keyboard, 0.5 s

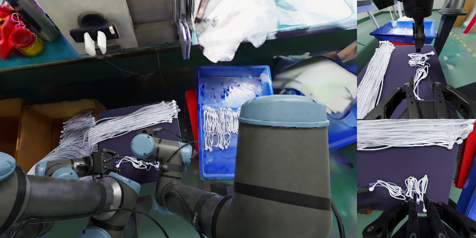R -114 902 78, 0 100 1, 97 0 24, 22. L -257 899 47, 73 67 14, 19 -1 -98, 45. Camera 752, 0 96 27, 100 0 0

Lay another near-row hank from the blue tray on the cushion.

R> d48 f9 w37 e2
